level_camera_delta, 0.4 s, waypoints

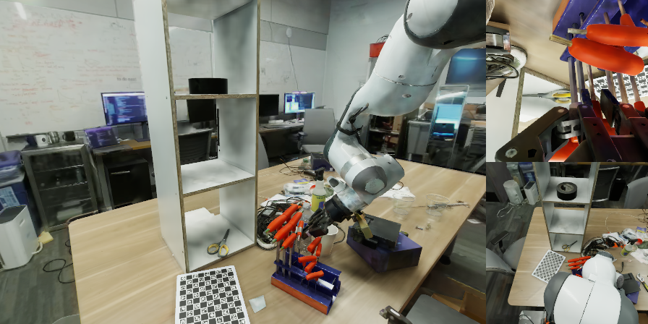R 201 454 678, -64 75 17, -26 -1 -97, 13. Camera 628, 0 29 96, 100 0 0

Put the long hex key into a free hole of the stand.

R500515502501500500487
